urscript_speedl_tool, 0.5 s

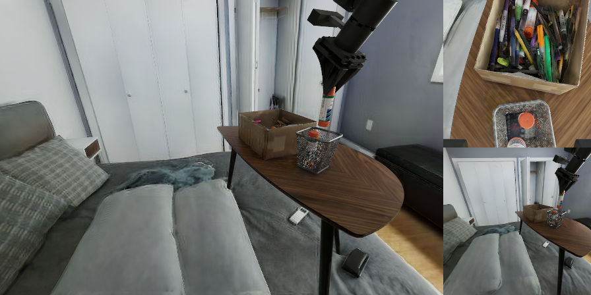R 274 83 538, -29 83 47, 86 1 51, 24. Camera 316, -1 40 92, 100 2 0

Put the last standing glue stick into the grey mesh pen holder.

speedl(in_tool([-0.028, 0.005, 0.079, -0.01, 0.06, -0.01]), a=5)
rq_move(208)
